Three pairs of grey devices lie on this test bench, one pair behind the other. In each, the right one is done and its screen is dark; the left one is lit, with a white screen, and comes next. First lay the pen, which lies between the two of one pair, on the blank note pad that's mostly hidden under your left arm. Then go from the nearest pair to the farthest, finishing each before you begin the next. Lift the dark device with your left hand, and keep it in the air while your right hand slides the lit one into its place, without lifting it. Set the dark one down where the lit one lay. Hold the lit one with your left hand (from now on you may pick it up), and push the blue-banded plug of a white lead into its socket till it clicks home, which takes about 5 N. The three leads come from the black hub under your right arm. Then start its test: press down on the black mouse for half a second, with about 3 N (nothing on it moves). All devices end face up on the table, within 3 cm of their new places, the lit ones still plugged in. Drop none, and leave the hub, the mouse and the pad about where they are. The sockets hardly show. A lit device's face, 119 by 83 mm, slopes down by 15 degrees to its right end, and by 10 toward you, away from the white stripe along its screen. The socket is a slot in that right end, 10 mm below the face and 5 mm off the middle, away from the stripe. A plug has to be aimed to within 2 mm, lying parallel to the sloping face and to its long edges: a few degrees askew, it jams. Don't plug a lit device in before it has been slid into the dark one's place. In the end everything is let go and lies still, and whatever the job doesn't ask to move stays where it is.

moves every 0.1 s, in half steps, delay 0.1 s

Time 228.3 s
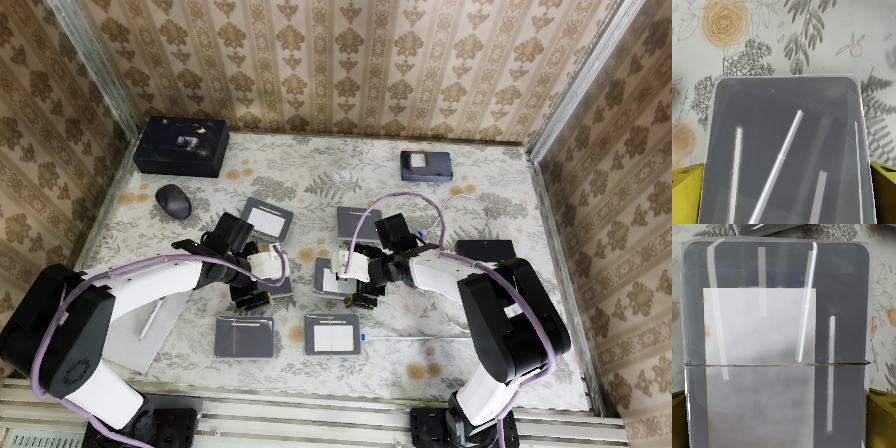C558 R511717343442579517506484598092 L462716344537590525526515405091

R490494499498496505500
R482488496499494510500
R482488496499494510500
R482488496499494510500
R482488496499494510500
R490474499500494509500 L504484500
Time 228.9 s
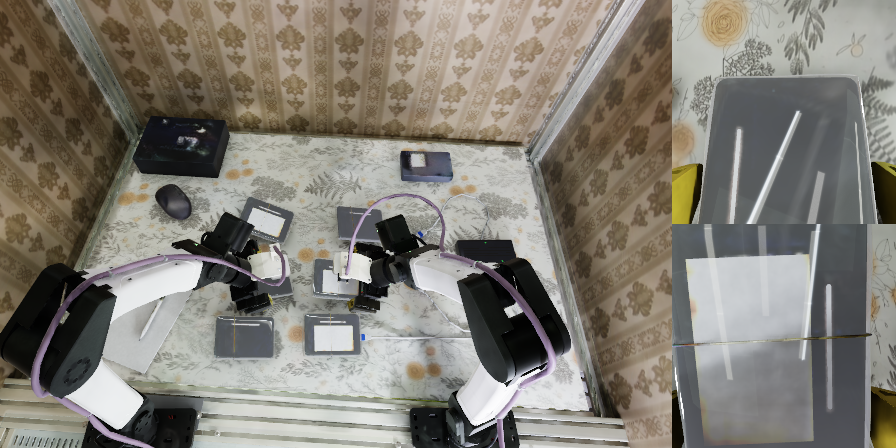C558 R512717343442580517506484598092 L462717344537590524526515405092

R498458501499496507500 L510468501
R523442503503496505500 L519444505
R545426507505498504500 L523424508
R566434504505502504500 L523424503502502495500
R574448497502506503500 L520432495501506490500
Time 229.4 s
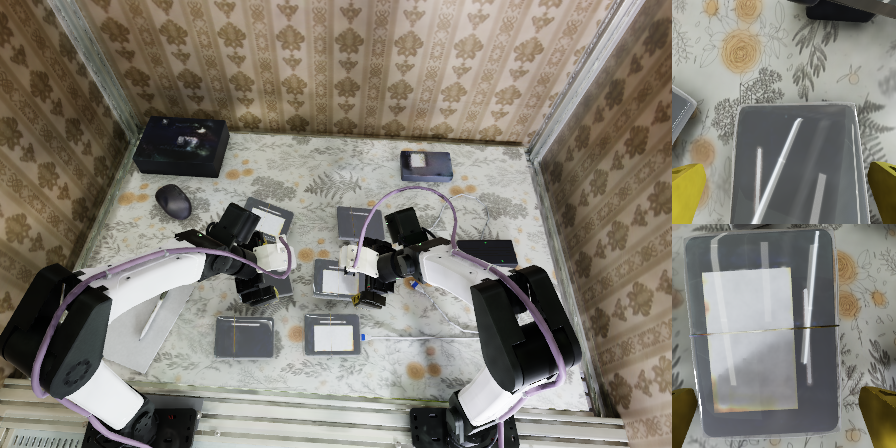C558 R517709345440578518509484598092 L468709347538589525525516405092

R574476488497516506500 L524446486503514480500
R567490485496524509500 L538448486505520468500
R562506479493532513460 L548448487510528457500
R558512481492540514460 L554450490514532451500
R556508494495544516461 L556452489517534449500
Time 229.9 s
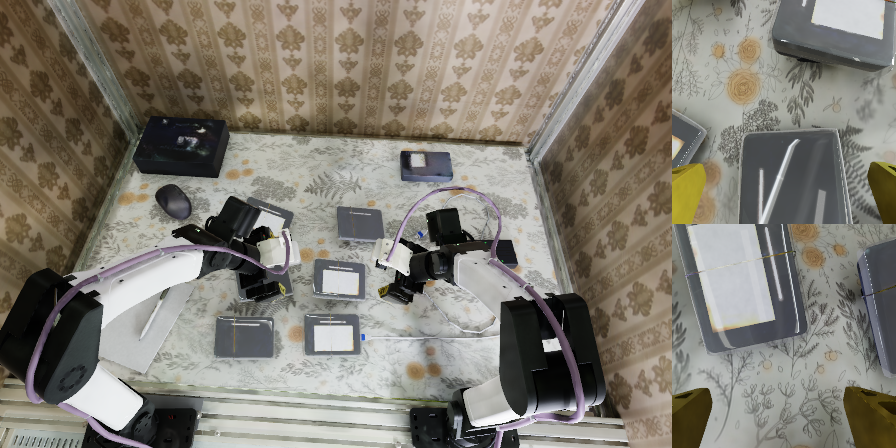C558 R532709342441577525528491595053 L473705345551583521520513403092

R556502505500548516482 L554450495520534445500
R557498512503550517491 L556446498521536444500
R557500512503550517500 L556442498523536443500
R556506514503544514500 L556444498523536443500
R556512514505540513500 L556452494521536444500
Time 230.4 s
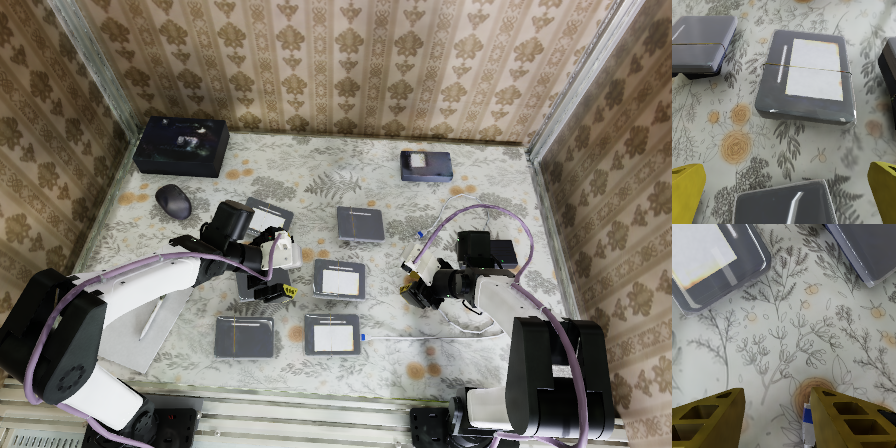C558 R543712340444574537555500583036 L481701344573567517510515402092

R546516513508528509500 L558466493520534450500
R535516513508516507500 L562470492519532453500
R517508514509506504500 L565478493515526462500
R507506512508502502500 L561480493511520471500
R501504506507500501500 L556484489509514479500
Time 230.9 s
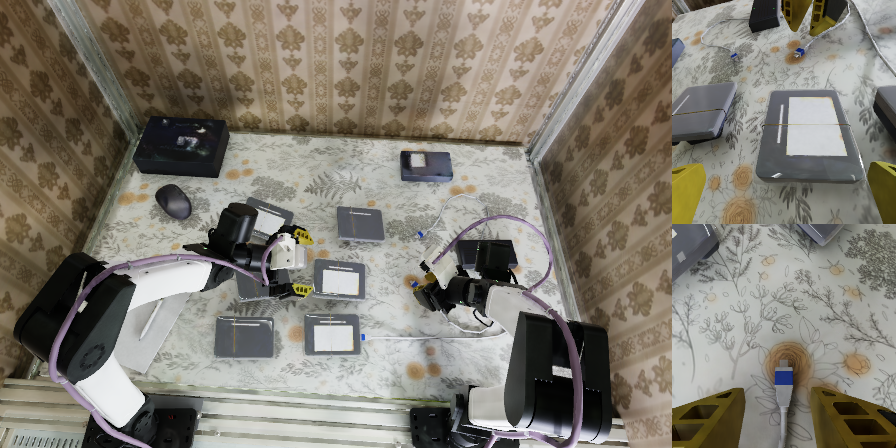C558 R551715341448572546568502573036 L493700345588546510500521402092

R502504503 L544482493508510482500
R501504502 L537480497507508484500
R502504503 L526480501507506487500
R502504503 L522482502506506490500
L523482503506504490500
